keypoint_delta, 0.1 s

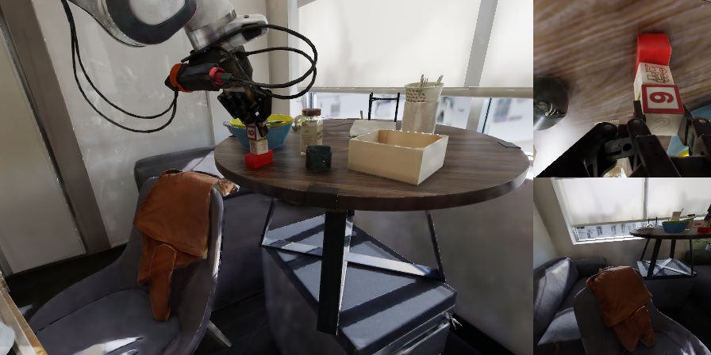R -25 106 559, 30 90 33, -73 0 68, 30. Camera 186, -2 36 93, 100 5 0

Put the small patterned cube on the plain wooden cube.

R505504503520500482483500518
